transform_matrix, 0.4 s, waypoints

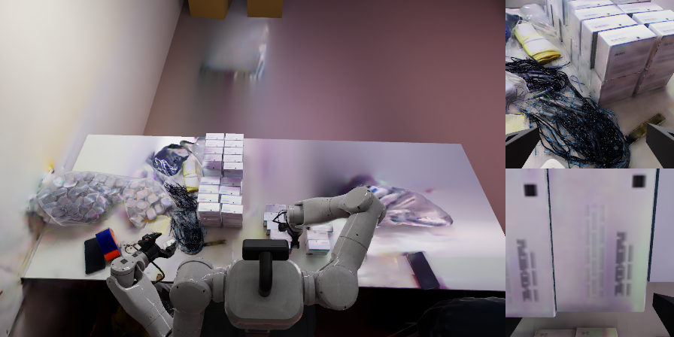R 329 -170 71, -1 -1 -100, 100 -1 -1, 89. L 248 401 229, 73 -35 -59, -38 -92 6, 90. Camera -186 37 1439, 56 0 -83, 2 -100 1
right matrix: 0.009 1.000 -0.007 0.329 1.000 -0.009 -0.011 -0.170 -0.011 -0.007 -1.000 0.071; gripper: 0.089
left matrix: 0.564 -0.383 0.732 0.248 -0.177 -0.922 -0.345 0.401 0.807 0.065 -0.588 0.229; gripper: 0.090

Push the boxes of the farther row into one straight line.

right matrix: 0.008 1.000 -0.002 0.332 1.000 -0.008 -0.004 -0.124 -0.004 -0.002 -1.000 0.073; gripper: 0.090
